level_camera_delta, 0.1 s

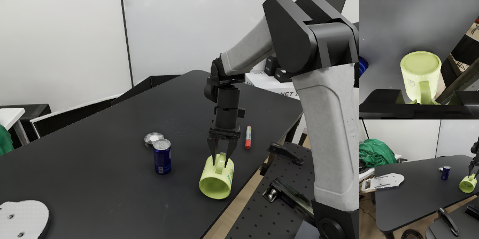R 108 432 444, -4 96 -27, 95 -5 -31, 27. Camera 540, 0 55 83, 100 0 0

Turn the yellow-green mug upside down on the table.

R491503502485499511501
